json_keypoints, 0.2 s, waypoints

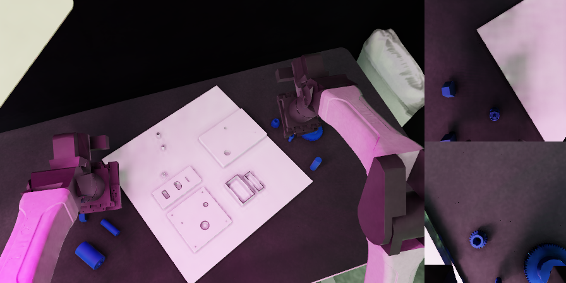R 463 -317 34, 35 -5 -93, -14 -99 0, 31. L 421 174 45, 34 -6 -94, -19 -98 -1, 53. Camera 144 8 757, 45 -15 -88, -31 -95 0
{"right": {"points": [420.6, -311.1, 146.0, 466.6, -292.3, 33.9, 459.3, -342.4, 34.0]}, "left": {"points": [379.9, 180.8, 157.9, 413.8, 138.1, 45.0, 427.3, 209.7, 45.4]}}

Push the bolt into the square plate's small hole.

{"right": {"points": [418.6, -310.4, 142.6, 463.3, -291.6, 29.9, 455.8, -341.6, 29.9]}, "left": {"points": [380.0, 180.5, 157.9, 414.0, 138.2, 44.9, 427.3, 209.5, 45.5]}}
